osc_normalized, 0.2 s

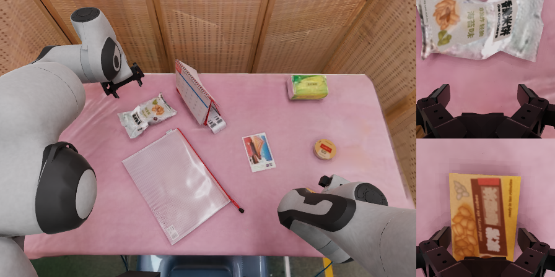R 316 -353 17, -1 0 -100, -47 -88 0, 85. L 720 293 94, 0 0 -100, -59 81 0, 85. Camera 242 -29 835, 37 2 -93, 4 -100 -1

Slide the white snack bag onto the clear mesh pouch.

[0.000, 0.000, 0.000, 0.000, 0.000, 0.000, -1.00, 0.000, 0.000, 0.000, 0.000, 0.000, 0.000, -1.00]
